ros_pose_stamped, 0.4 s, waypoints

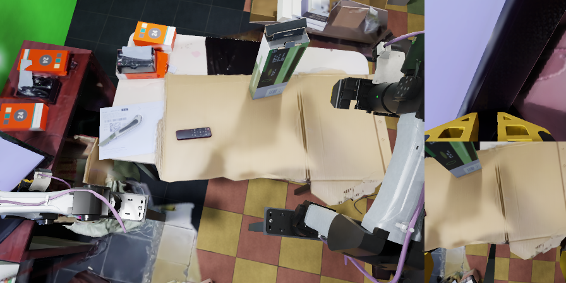R 274 -327 500, 44 1 -90, -2 -100 -2, 93. L 60 660 19, 58 66 -48, 8 -63 -77, 10. Camera -43 -13 1088, 29 2 -96, 10 -100 1
right_pose: {position: {x: 0.2738, y: -0.3268, z: 0.5000}, orientation: {x: -0.974, y: 0.010, z: -0.225, w: 0.007}}
right_gripper: {position: 0.0930}
left_pose: {position: {x: 0.0603, y: 0.6602, z: 0.0189}, orientation: {x: -0.855, y: 0.096, z: -0.291, w: 0.419}}
left_gripper: {position: 0.0099}

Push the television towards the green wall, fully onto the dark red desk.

right_pose: {position: {x: 0.2738, y: -0.3267, z: 0.5001}, orientation: {x: -0.974, y: 0.010, z: -0.225, w: 0.007}}
left_pose: {position: {x: 0.0700, y: 0.6863, z: 0.0427}, orientation: {x: -0.834, y: 0.121, z: -0.262, w: 0.470}}
left_gripper: {position: 0.0096}
